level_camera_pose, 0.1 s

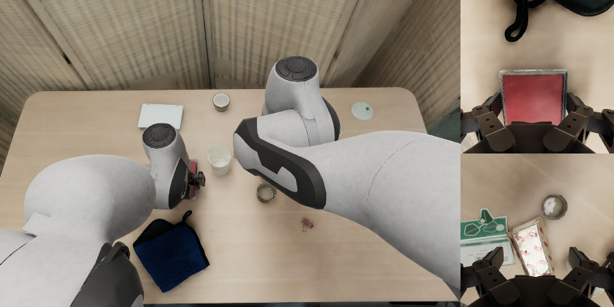R 107 715 343, 0 100 0, -84 0 -54, 85. L -149 868 301, 0 100 0, -100 0 2, 81. Camera 878, 0 90 43, 100 0 0
R527679336500600500416500446085 L463717325500600500400500502081

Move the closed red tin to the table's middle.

L463716325500600500400500501060
